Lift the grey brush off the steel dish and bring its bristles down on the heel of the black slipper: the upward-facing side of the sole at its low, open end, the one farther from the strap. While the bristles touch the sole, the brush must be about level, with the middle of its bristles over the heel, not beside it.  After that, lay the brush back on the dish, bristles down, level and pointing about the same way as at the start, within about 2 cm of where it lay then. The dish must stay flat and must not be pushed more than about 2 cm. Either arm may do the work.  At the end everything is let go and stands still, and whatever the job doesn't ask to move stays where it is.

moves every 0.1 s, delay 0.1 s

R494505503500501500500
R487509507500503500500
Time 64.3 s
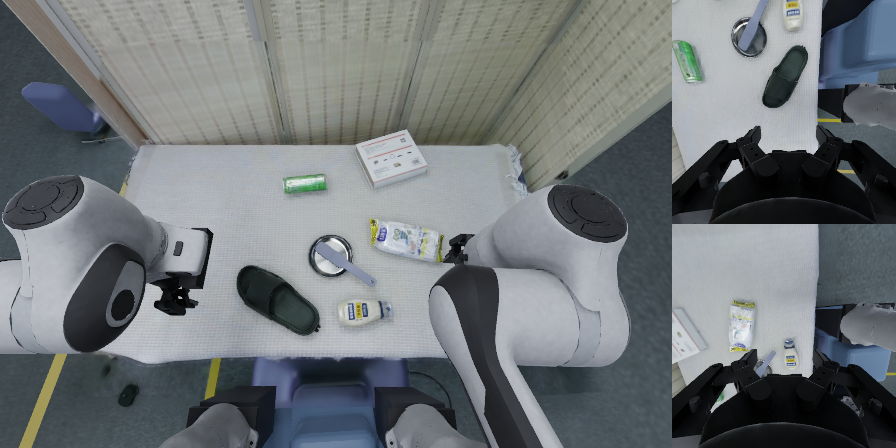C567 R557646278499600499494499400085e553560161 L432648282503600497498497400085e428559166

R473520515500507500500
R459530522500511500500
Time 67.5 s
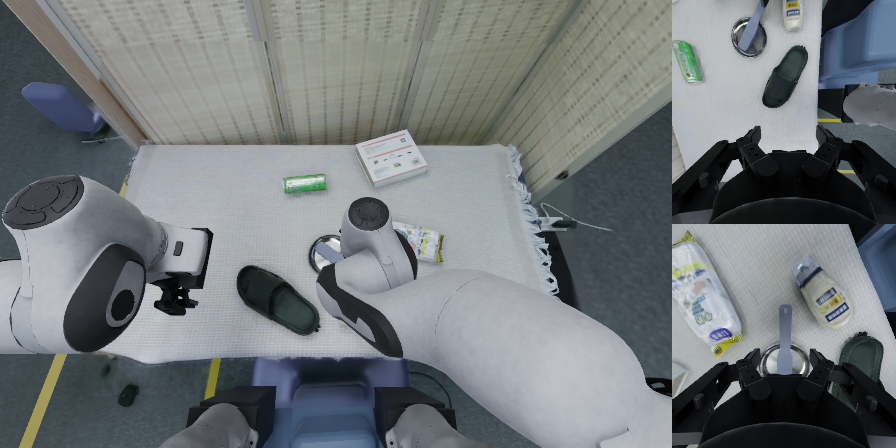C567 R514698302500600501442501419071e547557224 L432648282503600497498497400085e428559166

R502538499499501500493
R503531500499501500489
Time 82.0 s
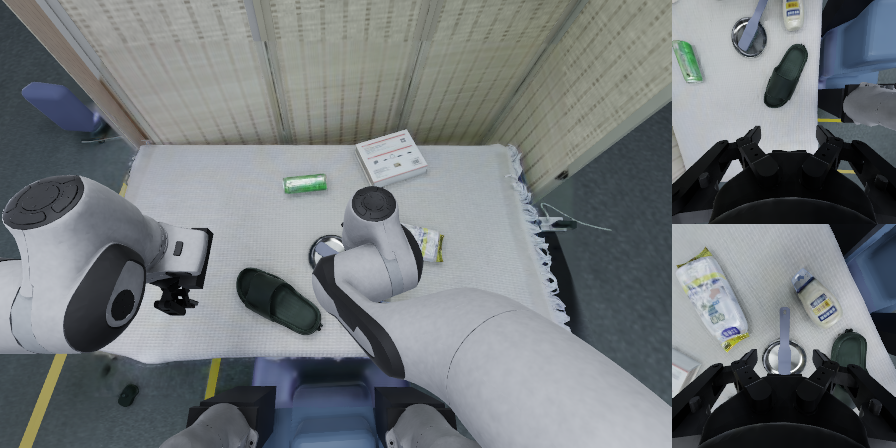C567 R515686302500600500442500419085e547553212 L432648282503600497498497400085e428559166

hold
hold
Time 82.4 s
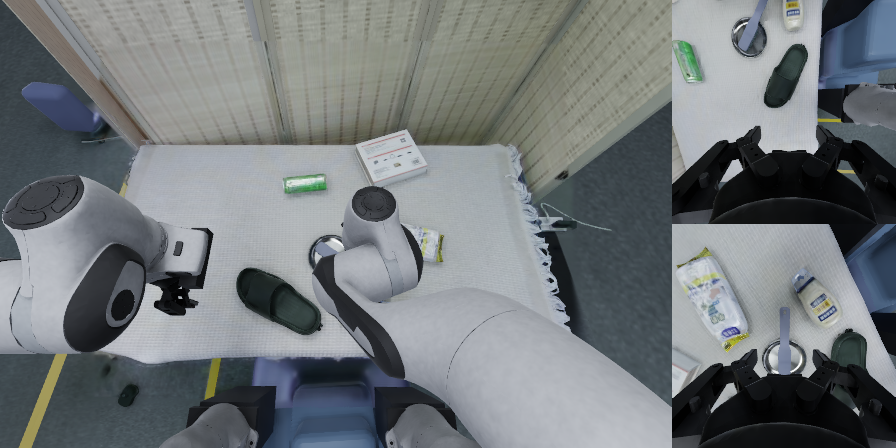C567 R515686302500600500442500419085e547553212 L432648282503600497498497400085e428559166

hold
hold
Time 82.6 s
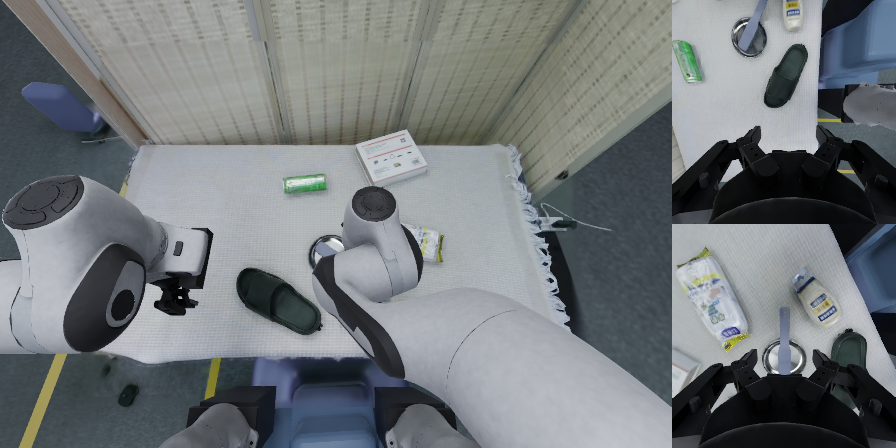C567 R515686302500600500442500419085e547553212 L432648282503600497498497400085e428559166

hold
hold
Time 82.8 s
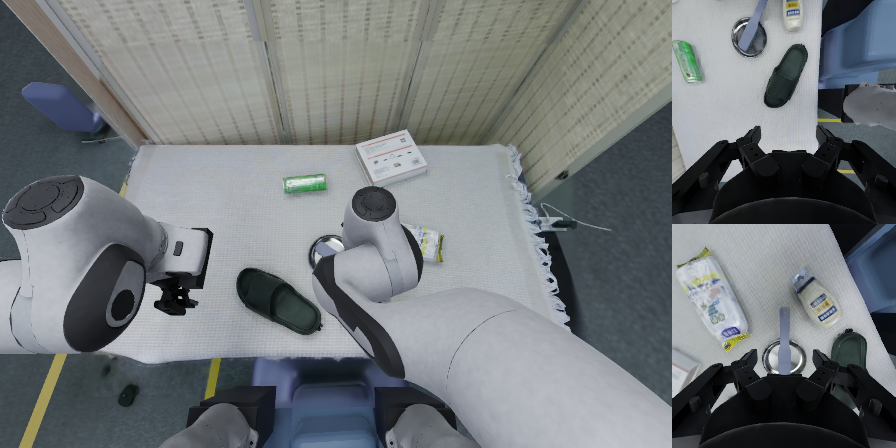C567 R515686302500600500442500419085e547553212 L432648282503600497498497400085e428559166

done
